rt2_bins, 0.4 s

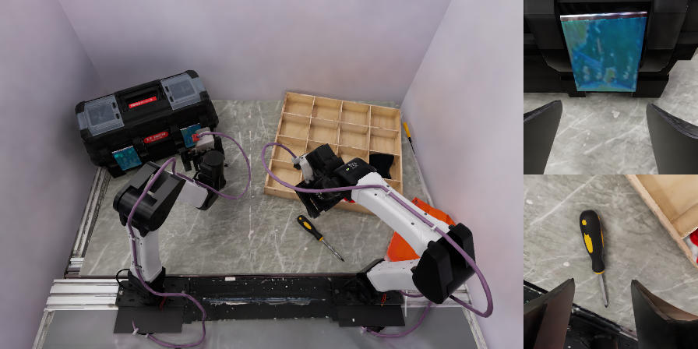R 212 -165 127, 27 19 -94, 58 -81 0, 55. L 444 207 93, 90 42 -11, 42 -91 -3, 82. Camera -178 11 956, 52 -2 -86, -1 -100 1

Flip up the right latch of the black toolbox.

0 129 128 129 129 128 128 95 128 128 128 128 128 128 16
